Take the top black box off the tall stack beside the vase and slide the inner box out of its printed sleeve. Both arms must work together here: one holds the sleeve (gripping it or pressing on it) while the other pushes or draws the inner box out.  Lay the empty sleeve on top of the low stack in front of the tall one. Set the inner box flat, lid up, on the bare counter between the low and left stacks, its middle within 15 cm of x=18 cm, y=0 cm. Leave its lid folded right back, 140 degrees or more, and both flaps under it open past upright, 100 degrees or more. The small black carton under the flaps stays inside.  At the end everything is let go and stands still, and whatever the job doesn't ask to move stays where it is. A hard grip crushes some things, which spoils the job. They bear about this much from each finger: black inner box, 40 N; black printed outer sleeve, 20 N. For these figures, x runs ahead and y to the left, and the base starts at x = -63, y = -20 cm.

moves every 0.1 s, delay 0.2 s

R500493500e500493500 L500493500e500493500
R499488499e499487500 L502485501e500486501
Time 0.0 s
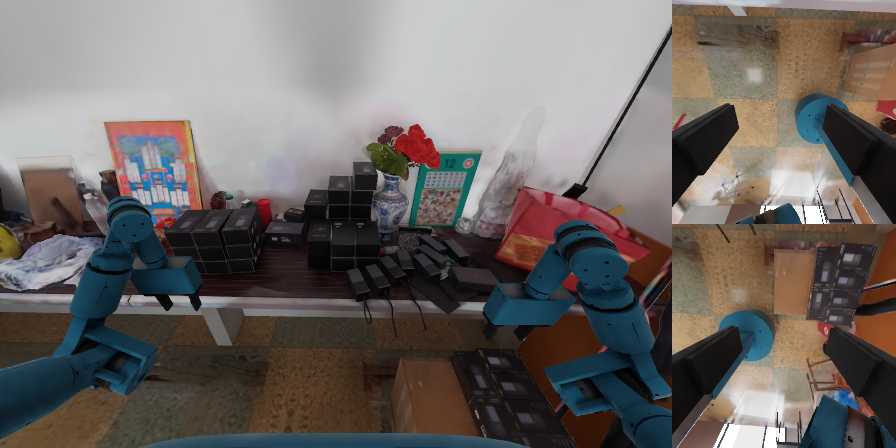C532 R602634332497600501600503502073e637618303 L394631353500600502600500500072e374615312 E500532

R500485500e498484497 L502482502e501482499
R500485500e497483493 L502482502e502480495
R499483499e497481493 L502480501e502478495
R499483498e497481494 L502480500e501479496
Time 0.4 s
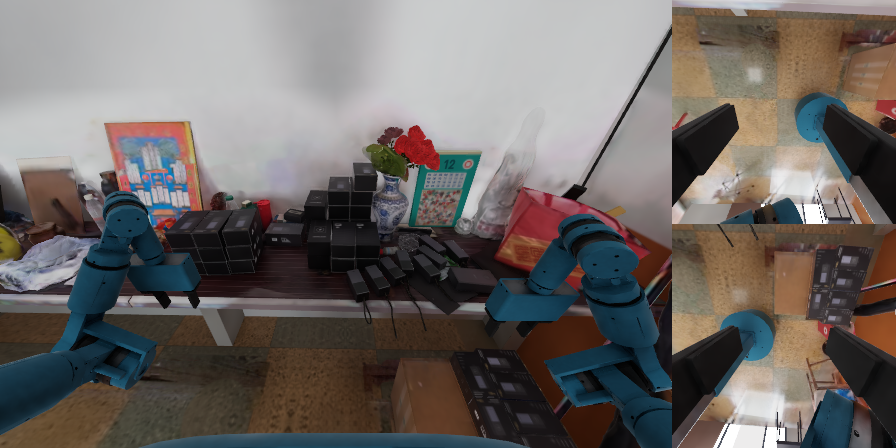C532 R603629332497600501600503502073e638614305 L394627352500600502600500500072e373612314 E500532

R499485499e497482492 L502481501e502479495
R499484499e497481492 L502480501e502478494
R499483499e497482494 L503481501e502479496
R499484500e496482492 L502482501e502479494
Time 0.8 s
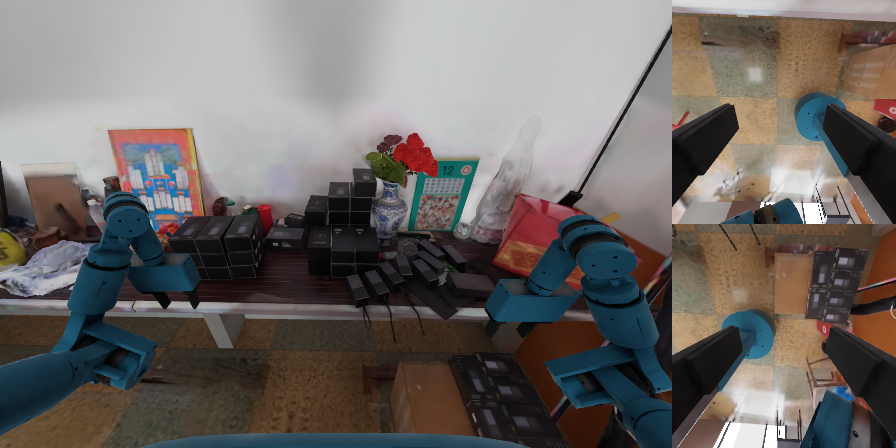C532 R602632333497600501600503502073e637616305 L393629353500600502600500500072e372614315 E500532

R499486499e496483491 L502483501e502480494
R499493498e497491493 L502490501e502488495
Re497497492 L502496501e502494495
Re496499491 L502498501e502495494
